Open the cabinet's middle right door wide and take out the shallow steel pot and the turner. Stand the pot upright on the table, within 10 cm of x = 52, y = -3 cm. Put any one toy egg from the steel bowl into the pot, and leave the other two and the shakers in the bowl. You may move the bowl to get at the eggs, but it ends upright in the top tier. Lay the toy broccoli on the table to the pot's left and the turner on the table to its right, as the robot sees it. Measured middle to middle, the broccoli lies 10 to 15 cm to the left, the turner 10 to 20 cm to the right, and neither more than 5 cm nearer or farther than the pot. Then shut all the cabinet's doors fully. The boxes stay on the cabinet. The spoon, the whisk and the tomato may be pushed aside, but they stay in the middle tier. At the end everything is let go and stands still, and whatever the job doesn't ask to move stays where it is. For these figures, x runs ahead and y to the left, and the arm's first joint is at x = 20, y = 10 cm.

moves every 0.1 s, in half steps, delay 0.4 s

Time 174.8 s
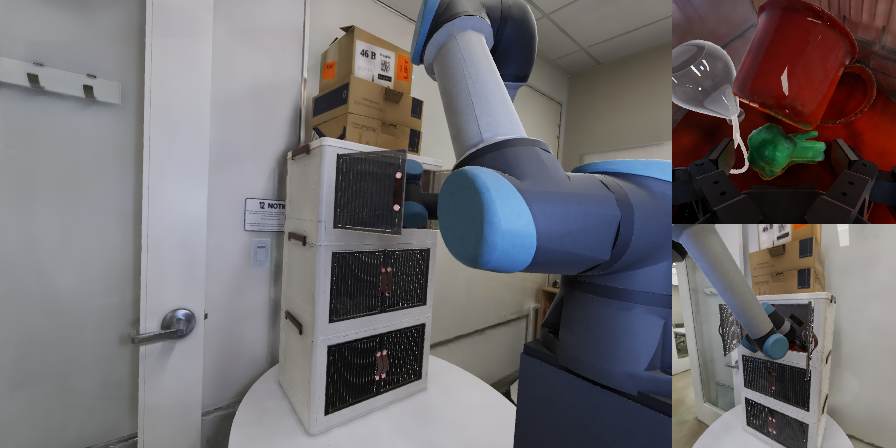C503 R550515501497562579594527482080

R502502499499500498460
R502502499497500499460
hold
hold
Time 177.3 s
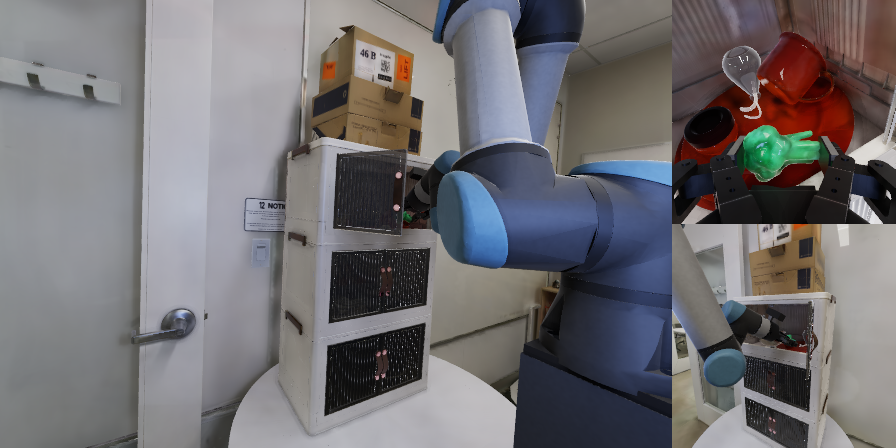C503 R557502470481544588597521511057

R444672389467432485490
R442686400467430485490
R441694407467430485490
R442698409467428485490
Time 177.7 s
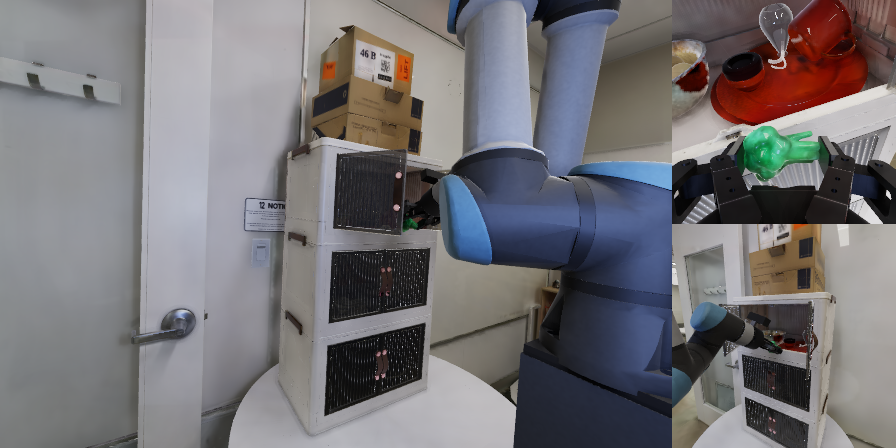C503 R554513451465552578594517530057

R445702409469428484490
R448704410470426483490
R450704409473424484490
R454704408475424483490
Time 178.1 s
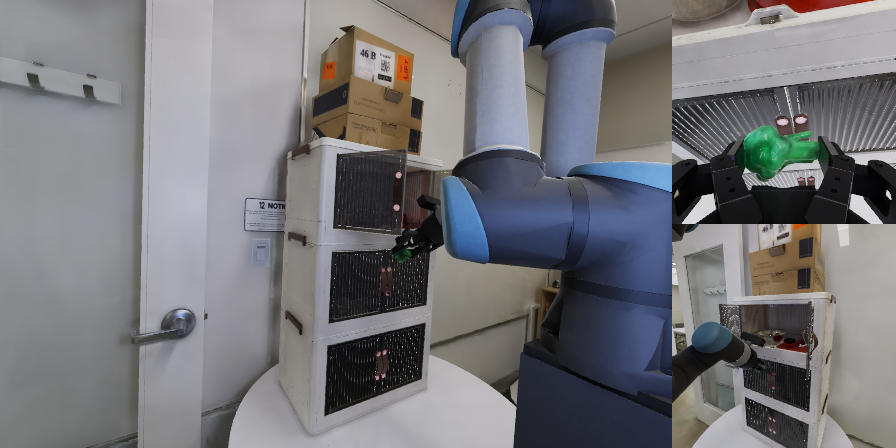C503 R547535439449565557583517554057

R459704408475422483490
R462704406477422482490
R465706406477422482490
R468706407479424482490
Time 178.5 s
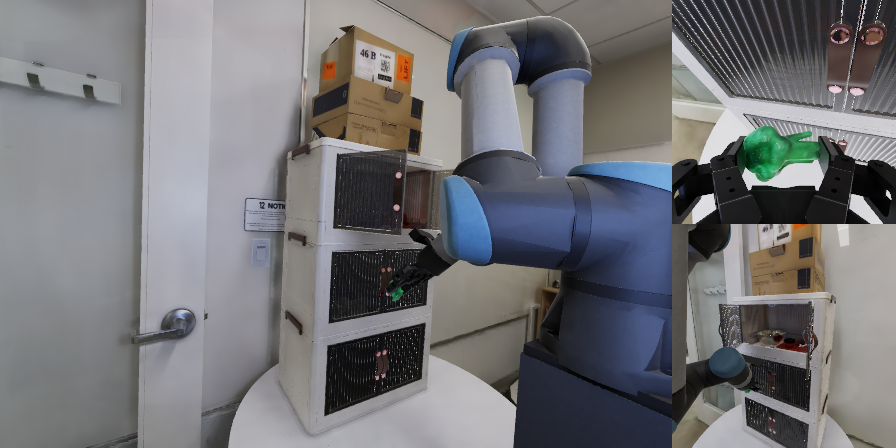C503 R541560428441574531564520574057

R469706409481424481490
R471708412487430482490
R471710417489434483490
R473710423494446487490
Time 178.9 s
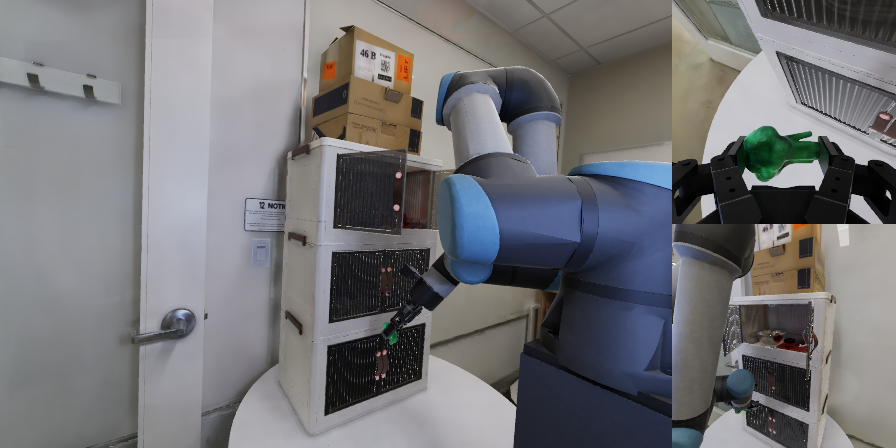C503 R537585417441581505540524588057

R473712427499456491490
R477698437504468495490
R479686447506478498490
R483660458507486500490
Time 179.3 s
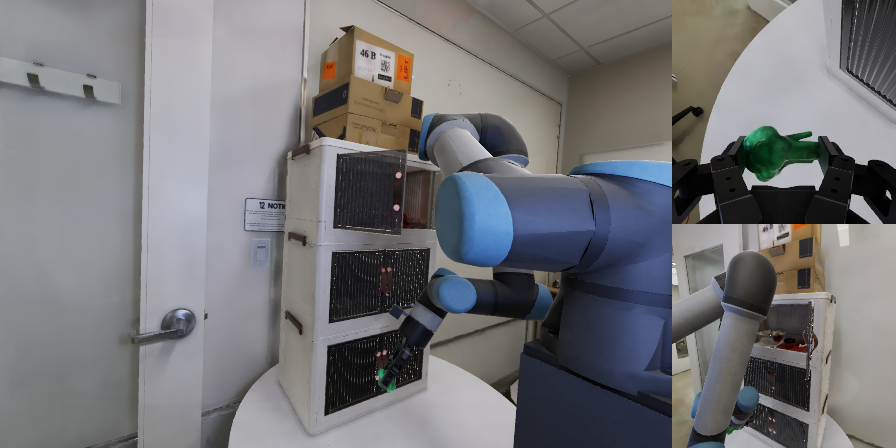C503 R533609407448584484516528595057

R487638468507490500490
R492612479507494500490
R494590490
R495572496
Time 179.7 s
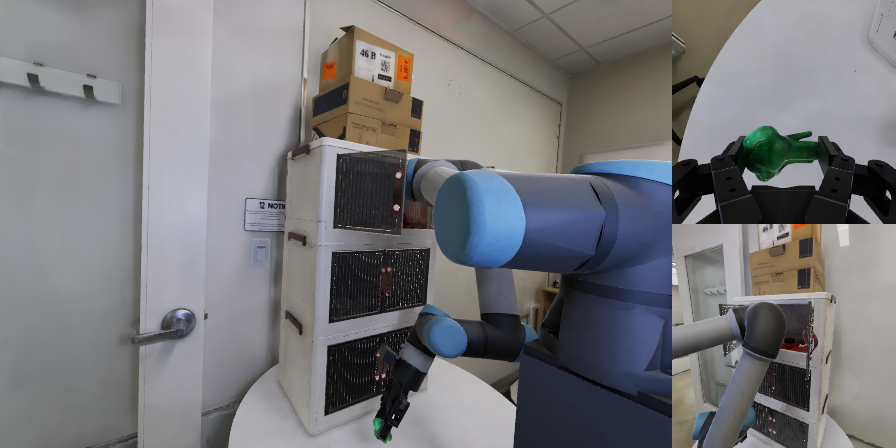C503 R531633400452585478504527596057

R498558501
R499540503
R499526503
R499514503
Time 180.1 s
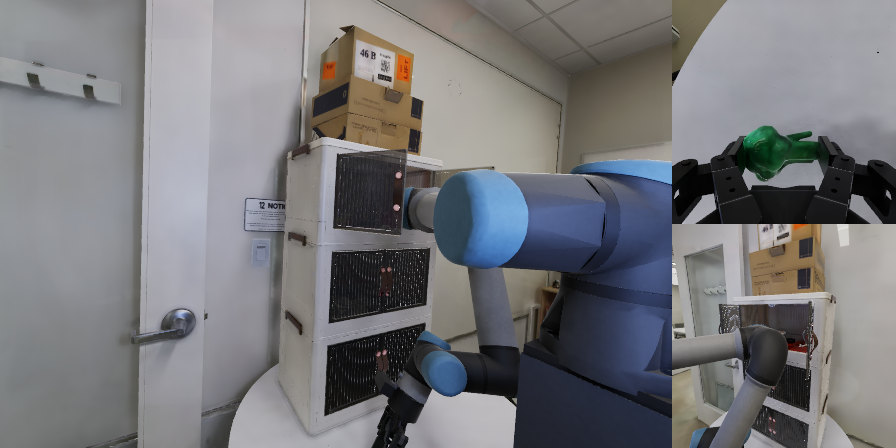C503 R530646397453586479502525597057

R499506503
R499502503
R499500503
hold
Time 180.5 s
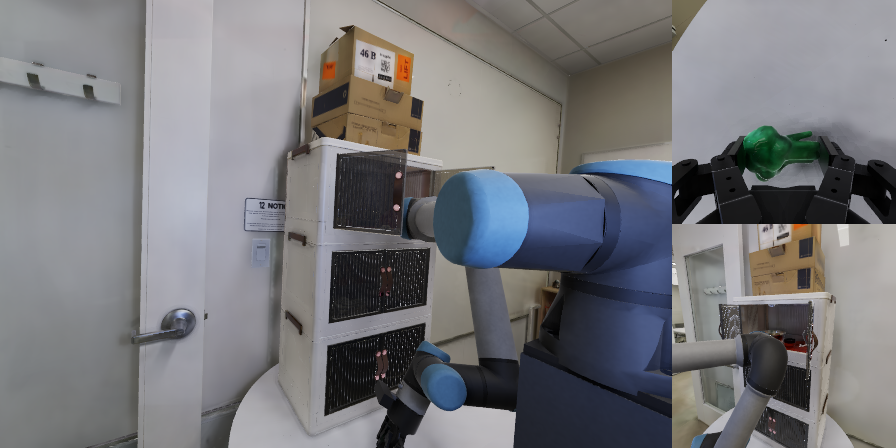C503 R530650397453586480502524597057

hold
hold
hold
R500498500499500498514
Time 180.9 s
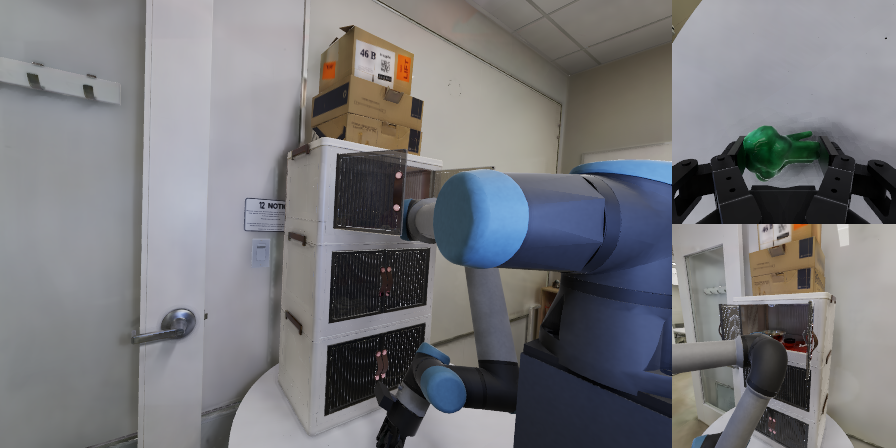C503 R530651397453586480502524597057

R501498502500500500513
R501498502500500500513
R501498502500500500513
R501498502500500500511
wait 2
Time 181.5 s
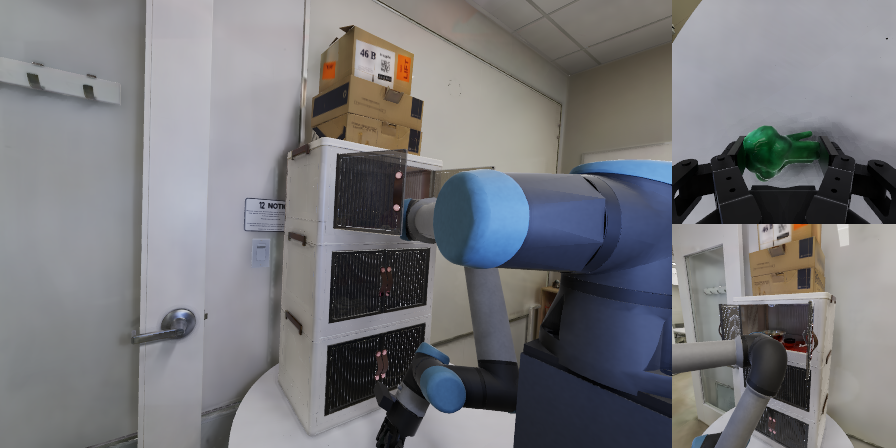C503 R530651397453586480501524597059

hold
hold
hold
hold
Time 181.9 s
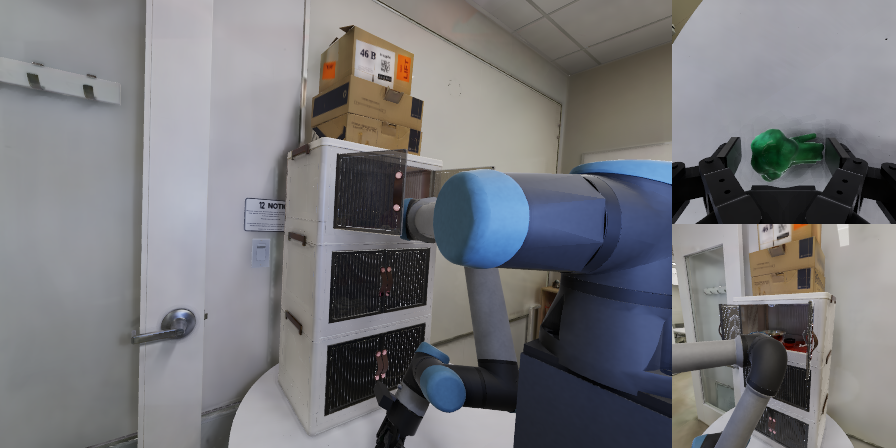C503 R530651397453586480501524597070

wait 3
R504484500
R510468501501502502500
R517428508499500498500
R521392515496496493500
R531356537494490490500
R538330556490486488500
R558320577490490495500
R576318591492494503500
R597330602496504517500
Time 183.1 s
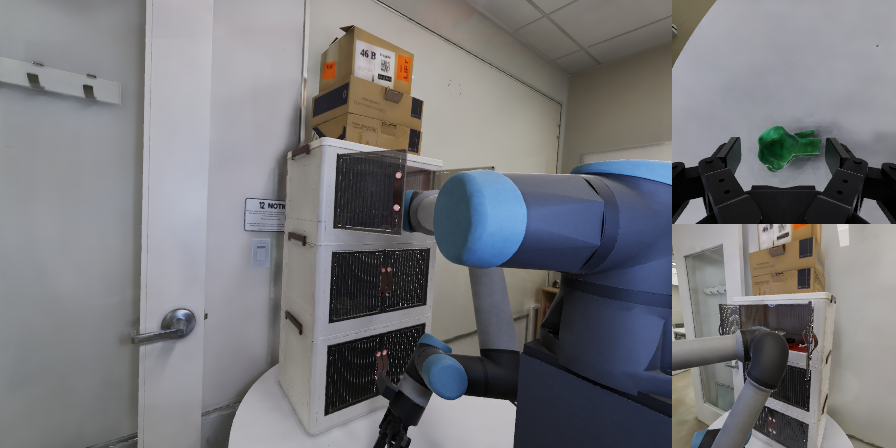C503 R532642399454586479501525597070

R613342608501512528500
R628354613505518537500
R637364617509524544500
R643370618512528549500
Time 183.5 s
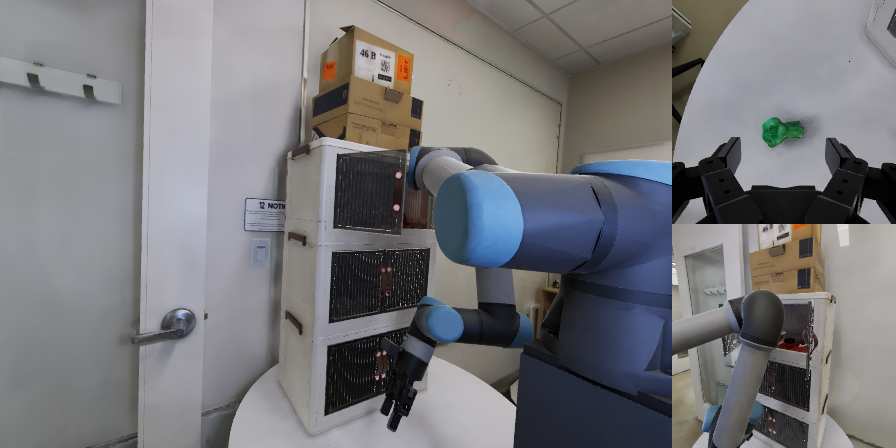C503 R539621409456586474498528596070

R648374619513530551500
R648374619516530551500
R651374620516530551500
R647368620514528545500
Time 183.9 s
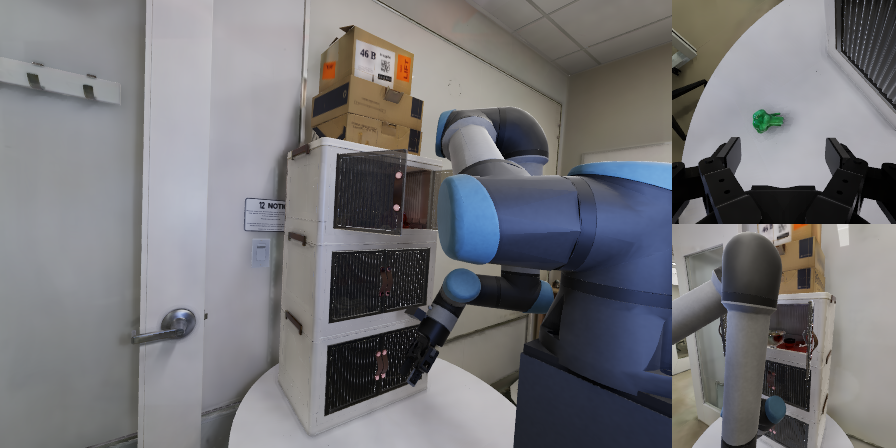C503 R554603422442578479501527596070

R643364623512524542500
R634354626509516532500
R623348628504510526500
R610338627502502518500
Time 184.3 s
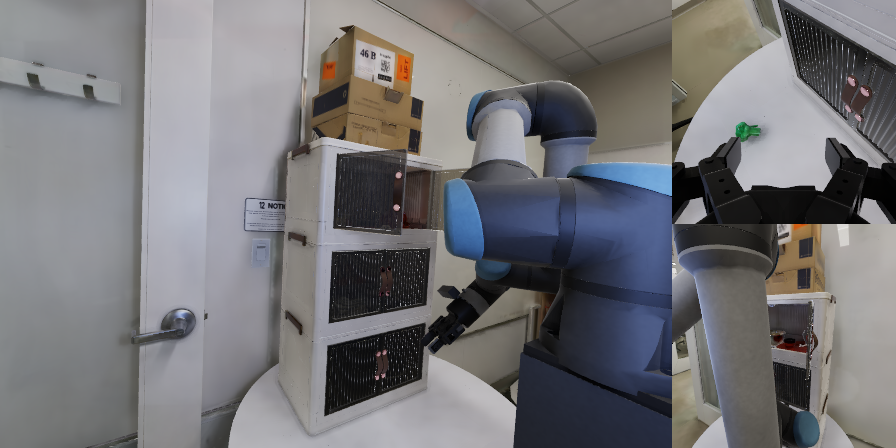C503 R572589436424565491508522597070

R599330627499498513500
R592322620498498508500
R586314614
R579306604
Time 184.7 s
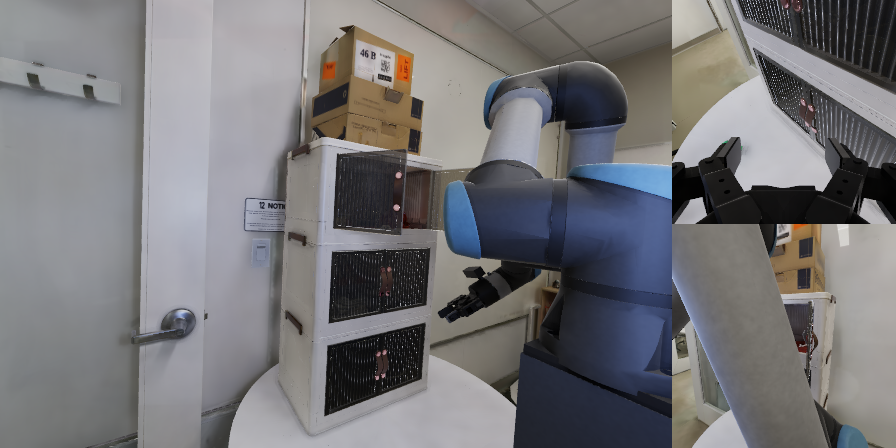C503 R587572451416554498511521597070

R577302596499502503500
R569294584498506501500
R563288574498508501500
R548280557498508501500
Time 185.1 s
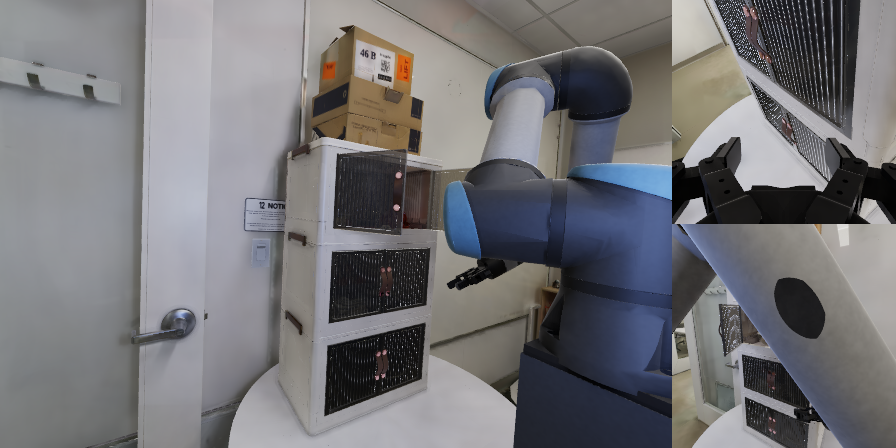C503 R598551465414551496509522597070

R537276543497510502500
R519282523497510502500
R505290508497510502500
R497312499498508504500
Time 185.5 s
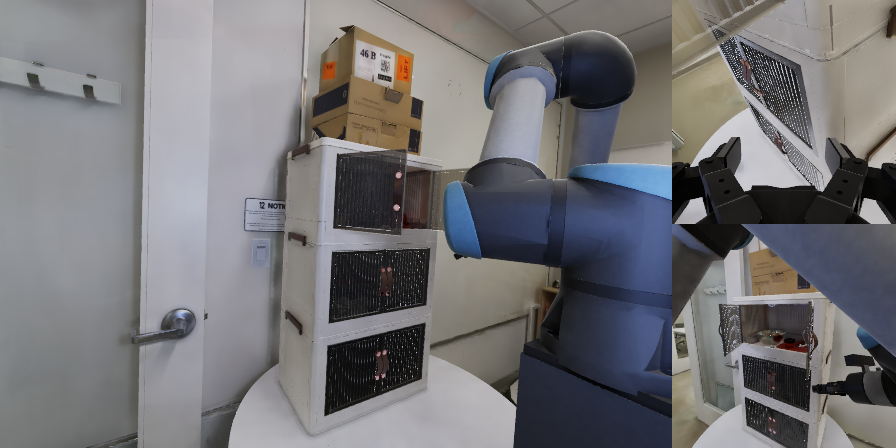C503 R607527475414550498511523597070

R493334493498508504500
R486362485498506504500
R481384481
R466426457
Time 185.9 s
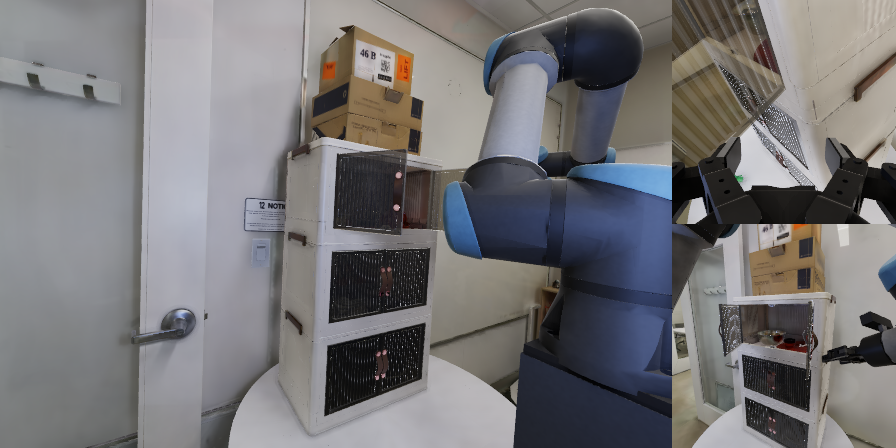C503 R609502477413549500514525596070

R453462437
R438484413500506500500
R428498397500510500500
R405500397500512500500
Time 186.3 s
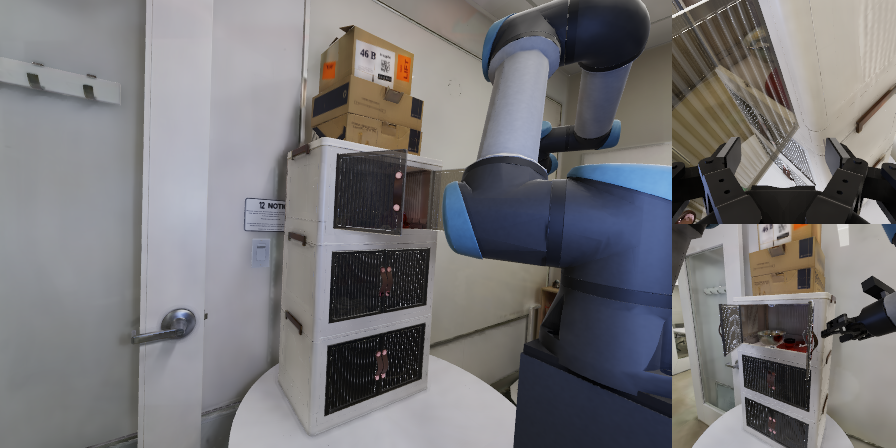C503 R607486475412548502516526595070

R386502402500514500500
R367502428500512500500
R351500452500512500500
R349500477500514500500
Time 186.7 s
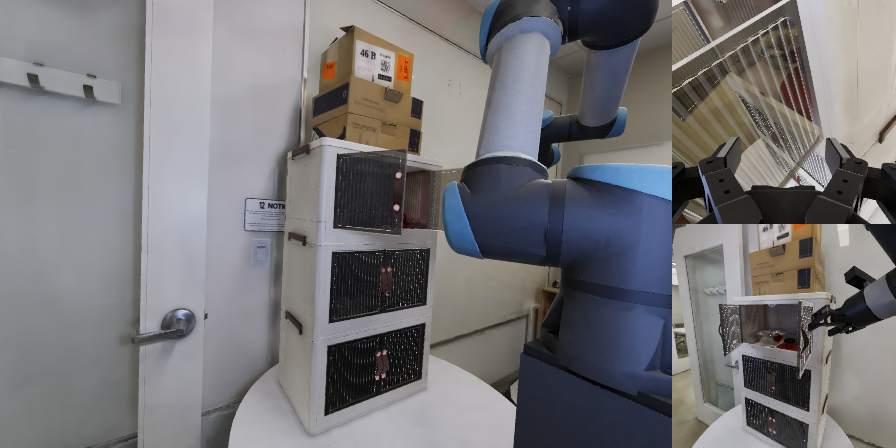C503 R599484465412548504518526595070

R352500494500516500500
R371500505500516500500
R391500514500514500500
R414500517500512500500
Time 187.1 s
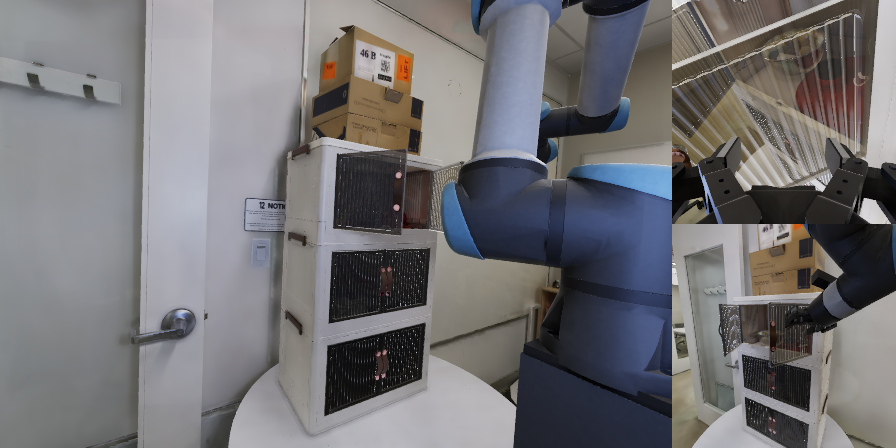C503 R584484456413548508524526594070

R430498520500510500500
R446498520500508500500
R456498520
R467498516
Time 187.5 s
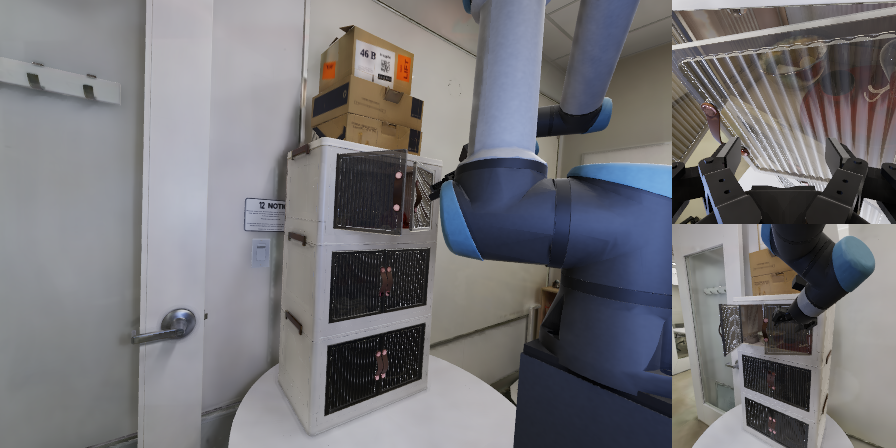C503 R569484457414548514530526592070

R479500511
R485500507
R490500504
R494500502
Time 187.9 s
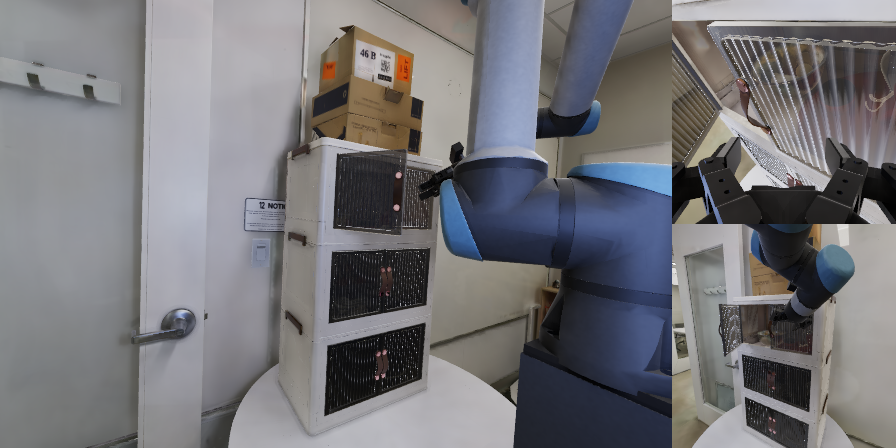C503 R563484460414549517533526591070

R494500502
R496500500
hold
hold
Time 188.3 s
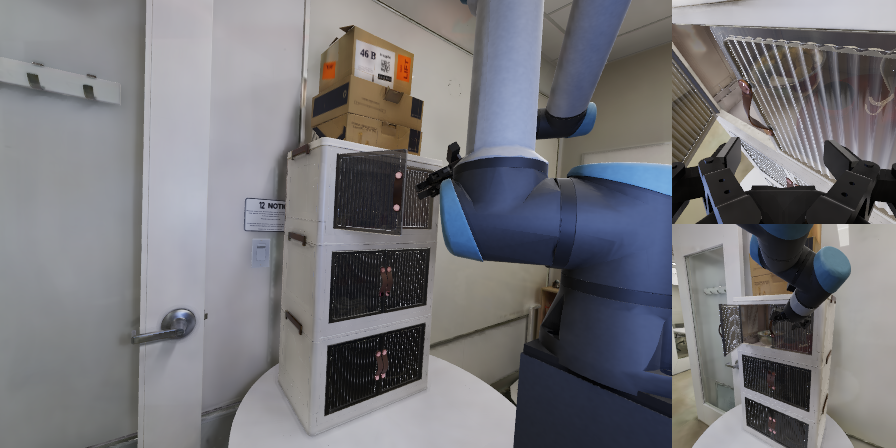C503 R562484460414549517533526591070

hold
hold
hold
R510502489500500500460
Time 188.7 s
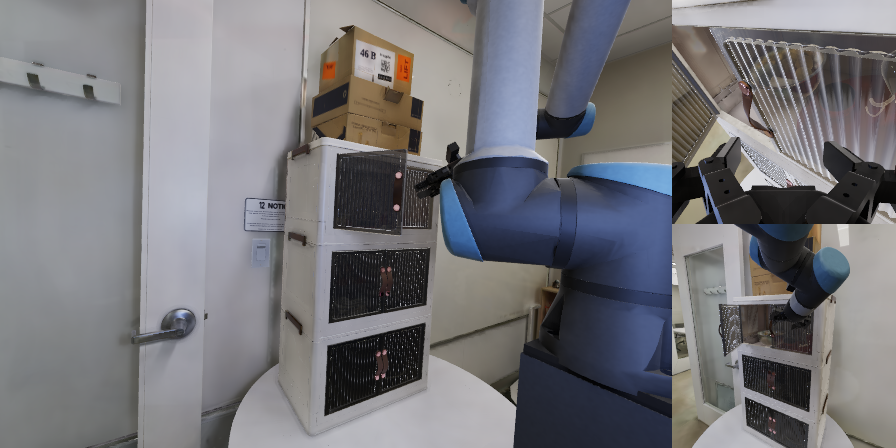C503 R561484460414548517533526591070

R519504478500500500460
R528514466500500500460
R534524457
R536556449503500498470
R538586443507500496484
R523632450513502494500
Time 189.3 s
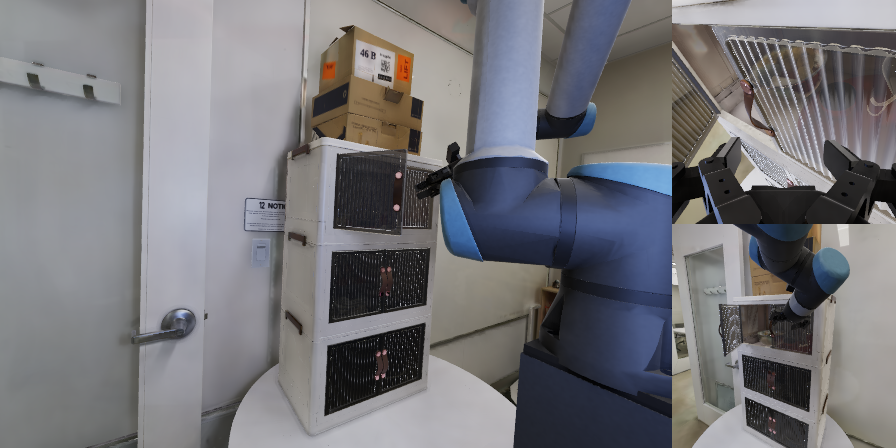C503 R562484459414548517533526591056

R510668460516502492500
R493696474520502490500
R479712485520502490500
R469718491521502489500
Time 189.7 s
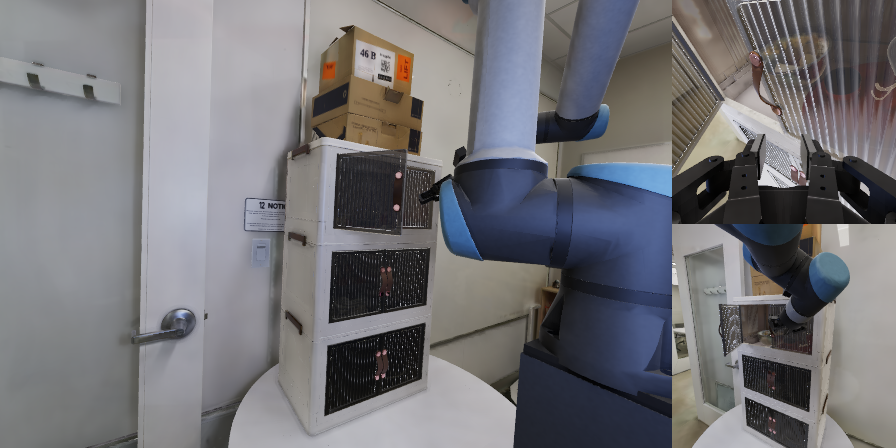C503 R566492453414549518533525591026

R462718496521504489500
R457704496520504490500
R457690496519504488500
R462662496515504490500
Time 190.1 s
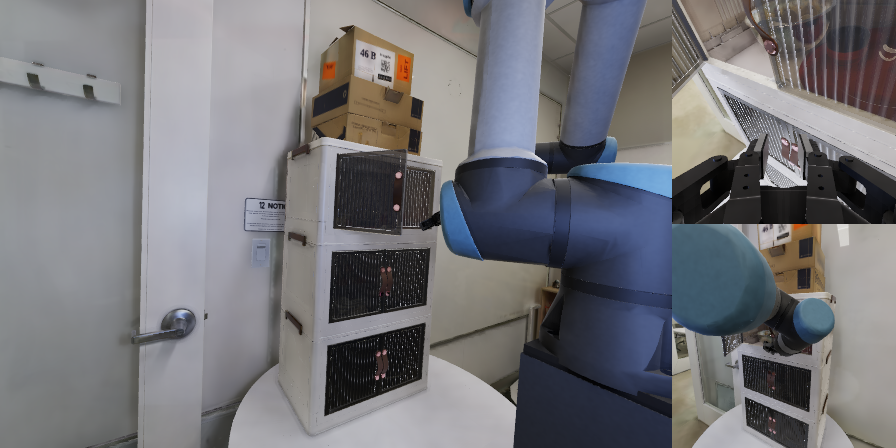C503 R565515451417550523534516593026

R465638496514502491500
R472606496510502494500
R479582497508502495500
R487554499505502497500
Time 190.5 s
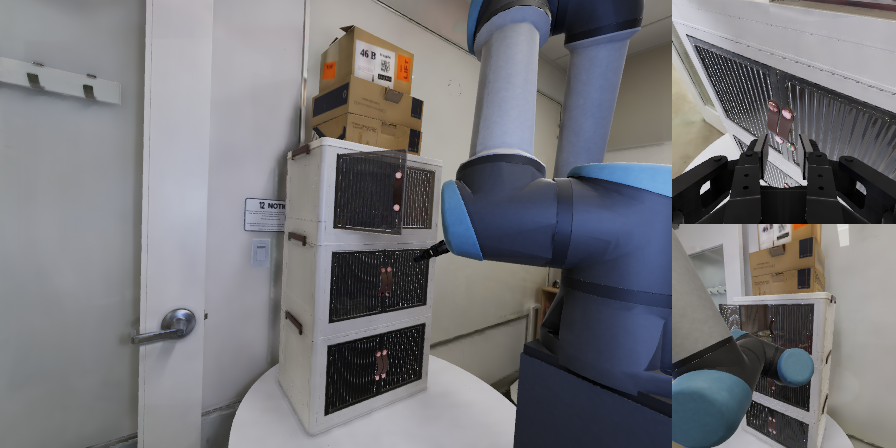C503 R560540451419552528536506593026

R492534498
R497518499
R499510498
R500506500
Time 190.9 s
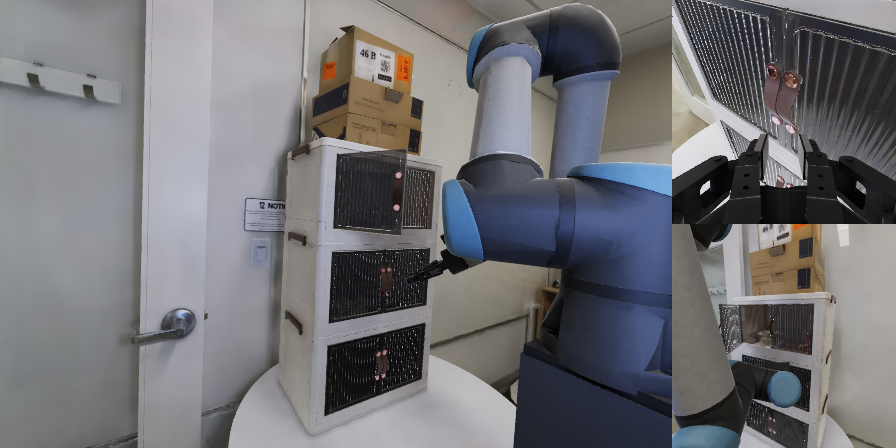C503 R557552450421553531537501593026

R500504500
hold
hold
hold
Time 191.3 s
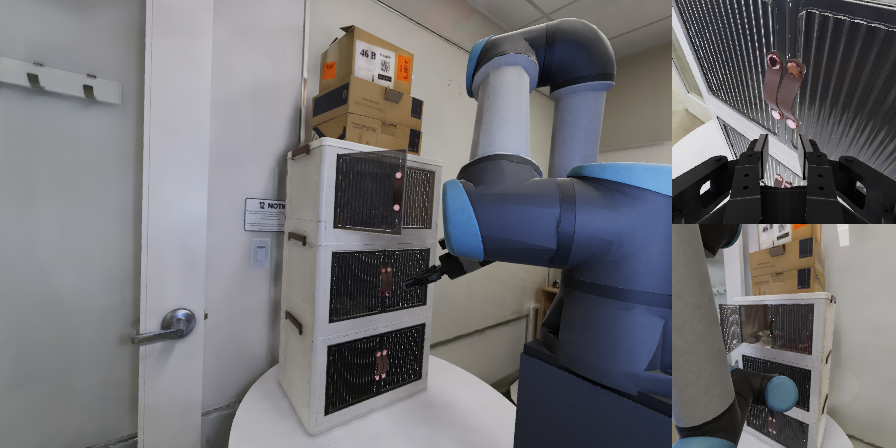C503 R557554450421553532538500593026

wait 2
R492502510
R484506520
R473506529500496500500
R463506535500494500500
R458502531500492500500
R457500525500492500500
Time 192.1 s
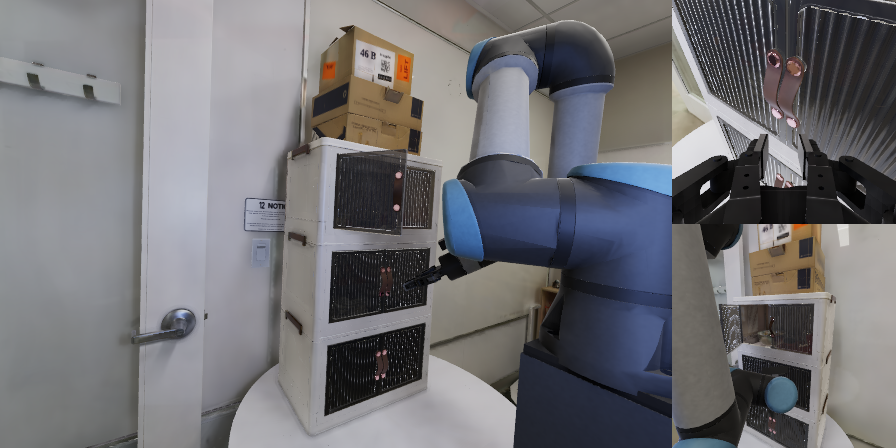C503 R556554451421553532538500593026

R457500511
R460500499
R464500492
R468498487
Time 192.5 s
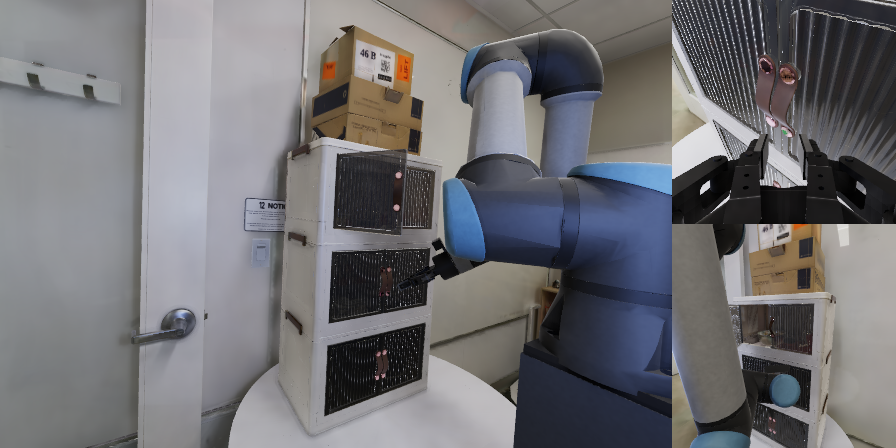C503 R552555454421553530535501594026

R480498479
R491498475500496500500
R505500464500492500500
R518498453500488500500
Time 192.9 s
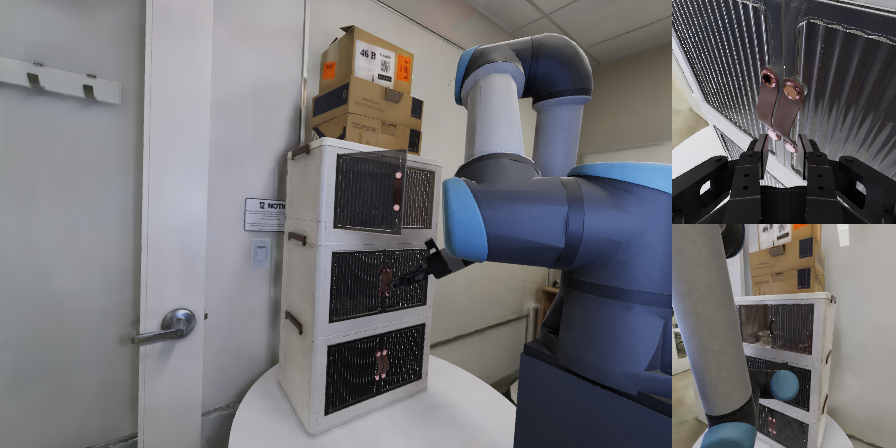C503 R547555454420553529534500594026

R539498445500482500500
R555498437500478500500
R571498432500472500500
R585498428500468500500
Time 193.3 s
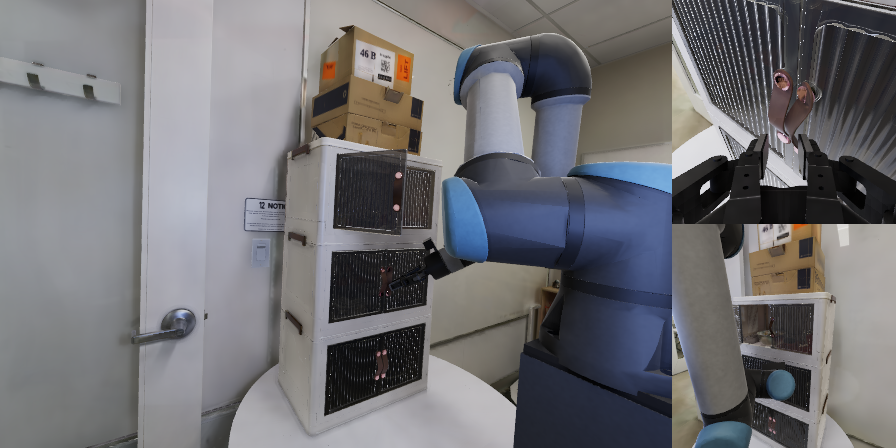C503 R547555451420553527532500595026

R598496431500466500500
R608496435500464500500
R606496447501466502500
R603494457501468502500
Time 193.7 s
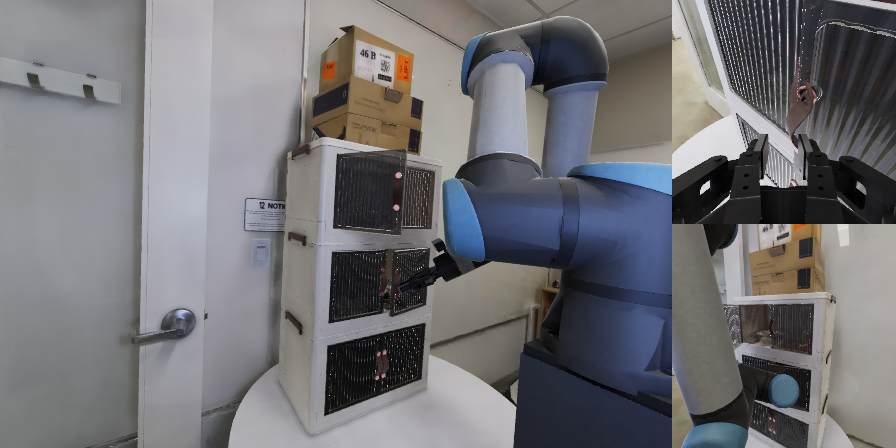C503 R554555444418553519523500597026

R585494470501474502500
R570494480500480500500
R550496509500486500500
R537500536499490503500
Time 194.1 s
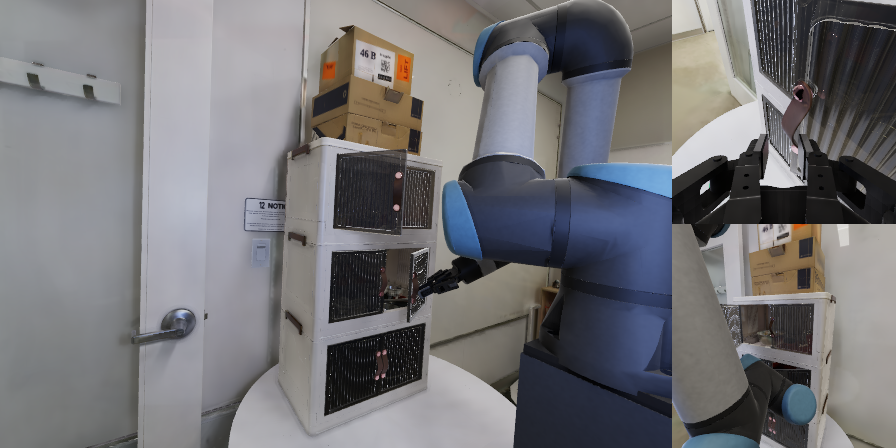C503 R566556437416553507509500600026

R544494541498502497500
R557486538499514491500
R556480517498518489500
R554476499500518488500
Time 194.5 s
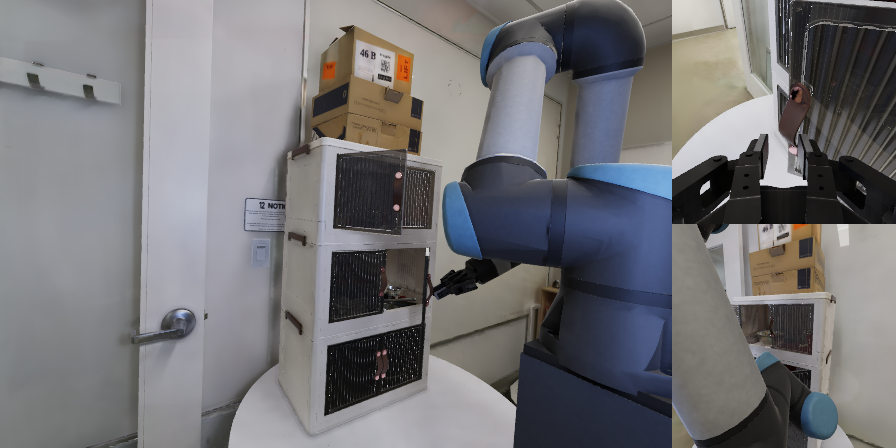C503 R574555436415553501501500600026

R540480492500512493500
R527484490501508494500
R516490495
R510492496
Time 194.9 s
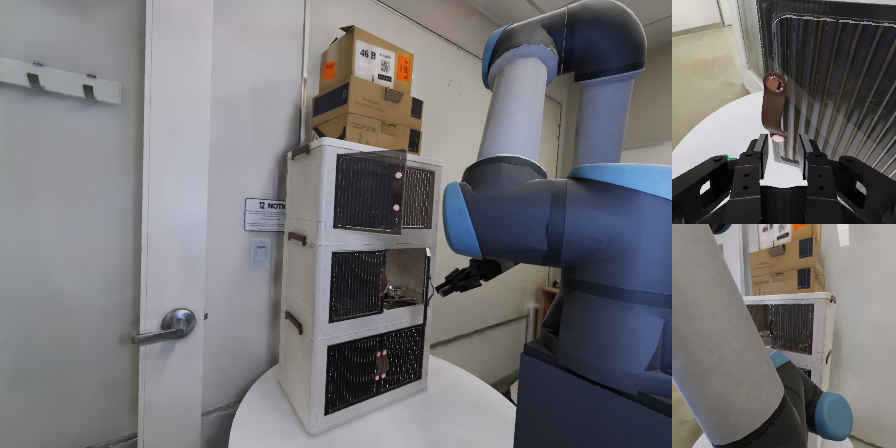C503 R580554440417555504505501600026

R506494498
R504496500
R503496501
hold
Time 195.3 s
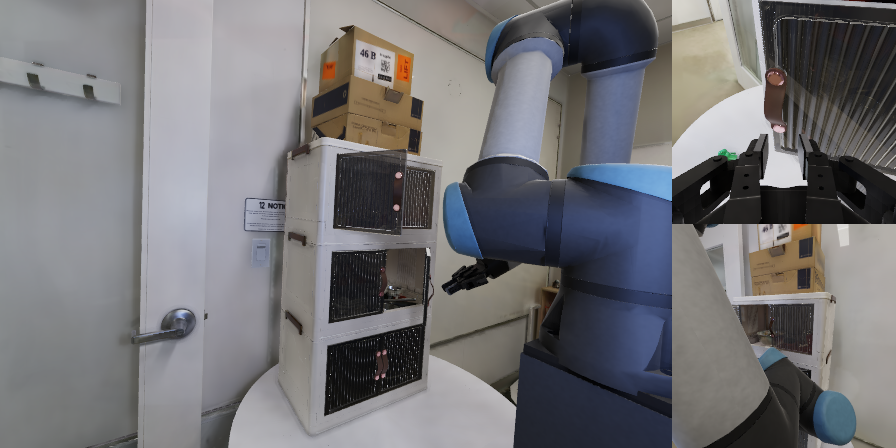C503 R583553439418557506508501600026

hold
hold
hold
hold
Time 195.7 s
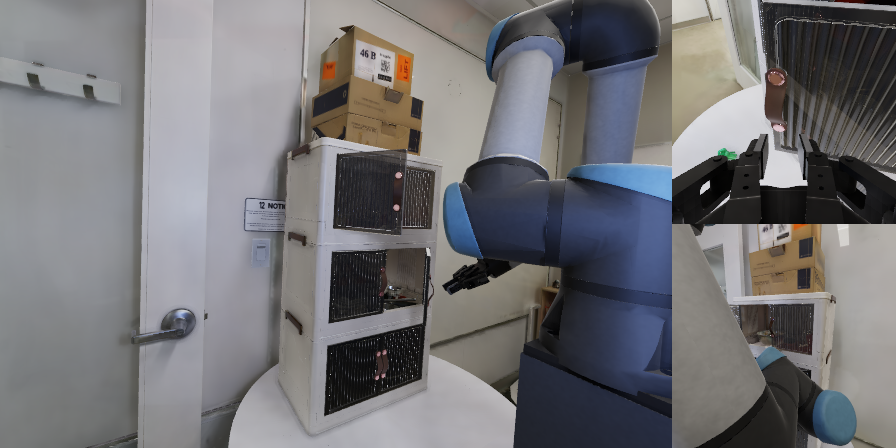C503 R583552439418557507509500600026

hold
R500484500498504497500
R501468502495506492500
R502426503488516481500
R502392503482522471500
R490352504476534461500
R479324504470542453500
R448328504469550451500
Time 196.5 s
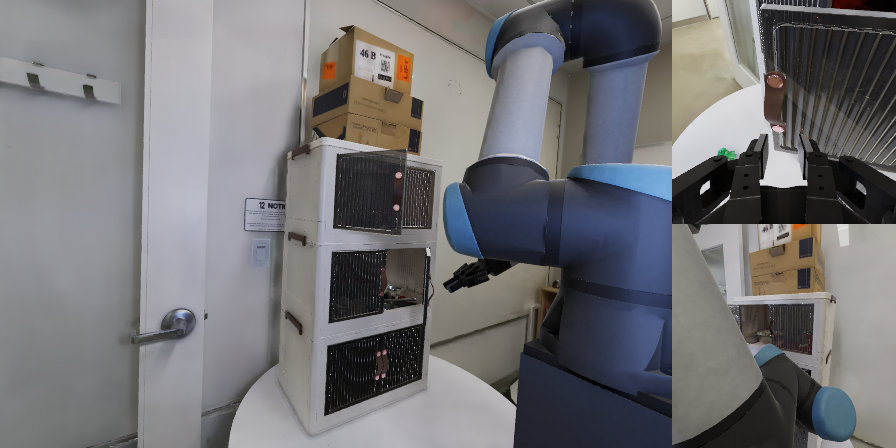C503 R583550439420559508511501599026

R422342507467552452500
R395384509470552455500
R375422515471550461500
R376478521473544465500
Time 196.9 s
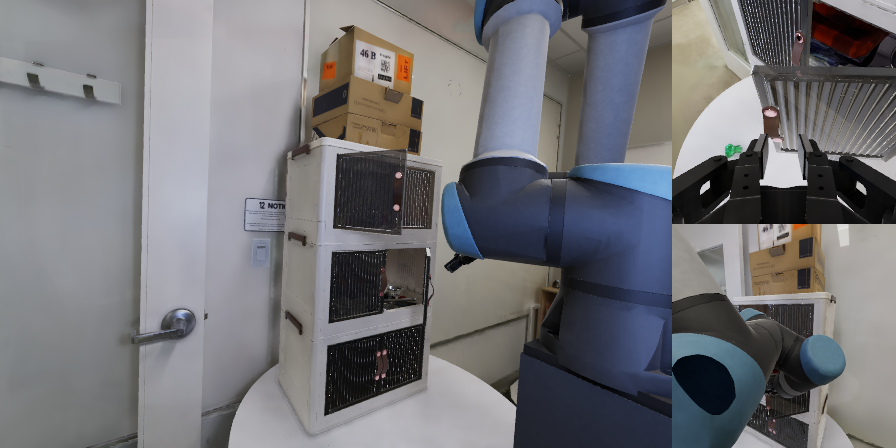C503 R582532440432573511525509596026

R382522527473540468500
R404556527475532471500
R423578527477526474500
R444584523480520479500
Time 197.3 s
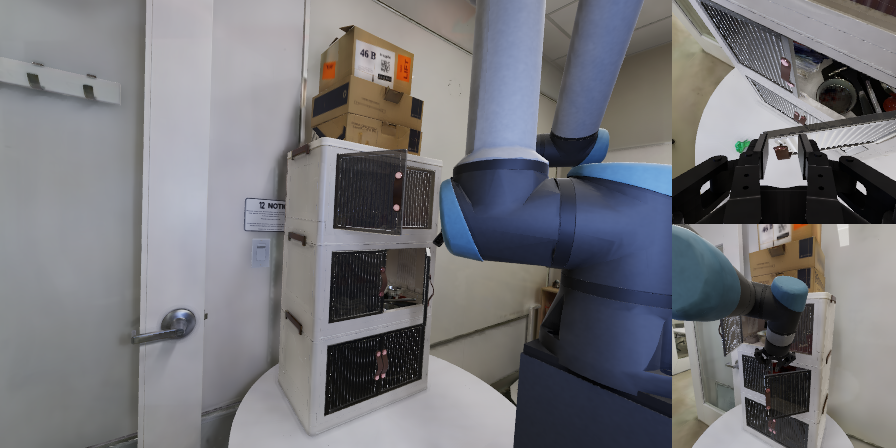C503 R570519442450585513547515587026

R459586521482516483500
R499566506489508490500
R531544490494502494500
R575524469498504497500
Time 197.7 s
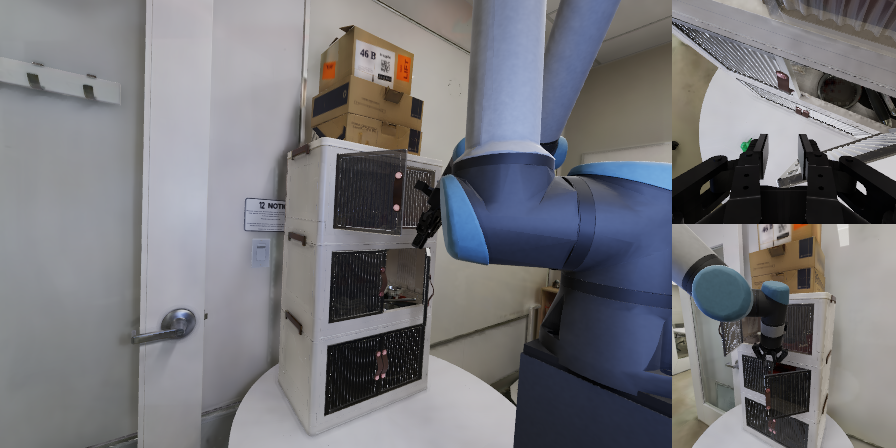C503 R559525445462592510560517578026

R608510453500510500500
R640504457500514500500
R664502463500518500500
R674502487500518500500
